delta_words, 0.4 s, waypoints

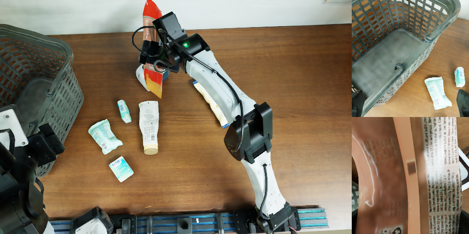R -73 731 483, -48 79 39, 86 51 3, 83. L -317 544 170, -32 62 71, 91 0 41, 89. Camera 919, 0 93 36, 100 0 0

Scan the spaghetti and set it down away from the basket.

R right 151 down 16 near 15 tipnear 3 cw 1 tipright 7 close 41 L right 0 tipaway 0 open 1
